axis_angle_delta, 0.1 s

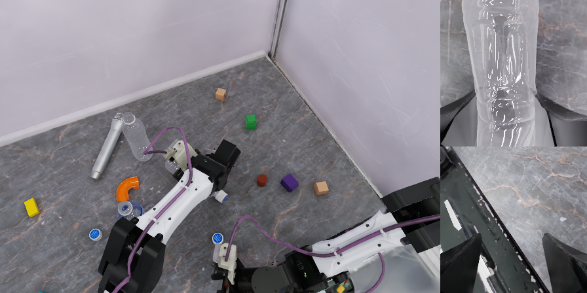R 64 -14 66, 39 82 -41, 79 -53 -31, 68. L 364 -98 22, 62 20 -76, 45 -89 13, 48. Camera -3 -2 848, 46 -21 -86, -42 -91 0

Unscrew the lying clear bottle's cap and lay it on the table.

right position: 0.9 -0.2 0.5; rotation: 0.15 0.40 -0.91 2.4; gripper: 6.8
left position: -0.1 -0.1 1.0; rotation: 0.28 0.96 -0.06 0.4; gripper: 4.4
